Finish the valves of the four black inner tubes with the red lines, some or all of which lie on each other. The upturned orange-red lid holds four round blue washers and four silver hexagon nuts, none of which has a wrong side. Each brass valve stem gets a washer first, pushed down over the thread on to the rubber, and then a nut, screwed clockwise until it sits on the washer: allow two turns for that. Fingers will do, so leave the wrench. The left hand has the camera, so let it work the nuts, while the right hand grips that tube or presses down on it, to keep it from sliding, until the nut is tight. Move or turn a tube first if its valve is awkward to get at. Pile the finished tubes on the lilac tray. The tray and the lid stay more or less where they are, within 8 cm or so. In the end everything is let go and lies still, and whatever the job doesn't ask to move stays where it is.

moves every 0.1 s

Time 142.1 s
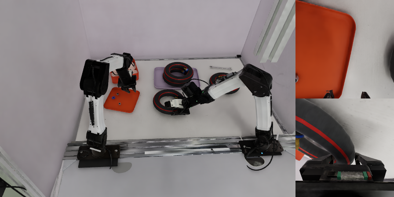C546 R527731452436574521514538409043 L472714475525596512597476495029

R502505496 L435543479485484522500
R503505497 L444543479485485520500
R503504497 L458532482487489515500
R503504497 L469521485491491511500
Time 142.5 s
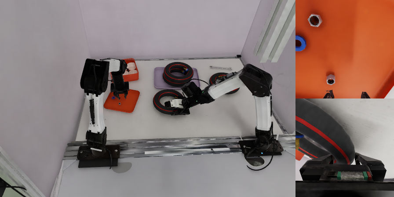C546 R527731452436574521514538409043 L456726473506600504599494509029

R502504496 L479512486493494508500
R502505496 L485508486494495506500
R502505496 L488506485493496504500
R503504496 L489506484493497504500
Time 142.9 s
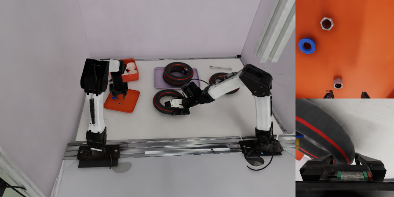C546 R527731452436574521514538409043 L454727473503600504599497511029

R503504497 L490506484493497503500
R503505497 L490506484493497503500
R503505497 L491506486494497503500
R502505496 L493504488494498502500
